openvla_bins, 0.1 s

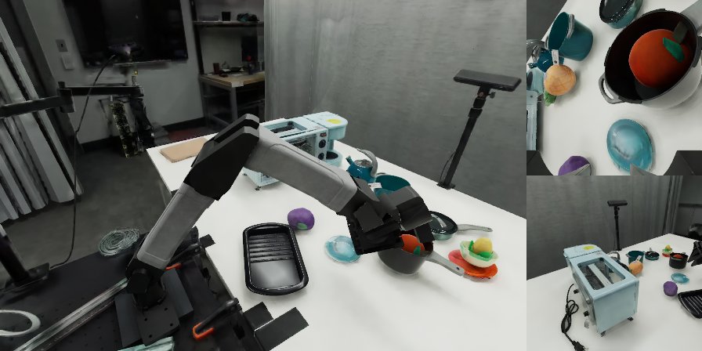R 230 145 663, 38 21 90, 19 93 -30, 44. Camera 564, -3 -87 -49

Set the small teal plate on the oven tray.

129 126 127 129 128 127 152
